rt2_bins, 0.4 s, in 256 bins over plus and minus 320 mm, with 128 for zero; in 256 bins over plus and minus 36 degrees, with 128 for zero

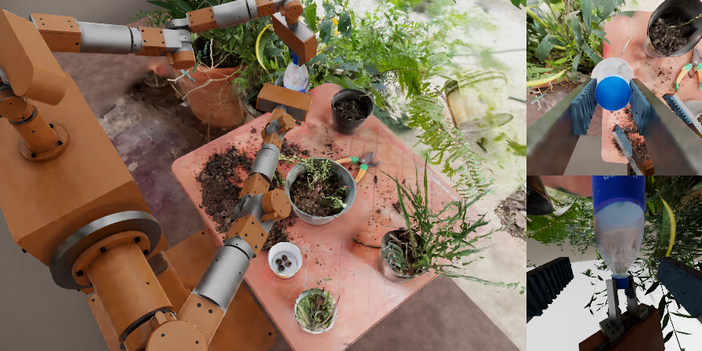R 691 236 243, 77 59 -23, -60 80 4, 88. L 740 286 287, 24 5 -97, 3 -100 -4, 32. Camera 67 -482 1189, 30 43 -85, 82 -57 0

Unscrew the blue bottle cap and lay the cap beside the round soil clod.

0 128 128 128 128 128 128 3 123 124 128 137 127 128 177
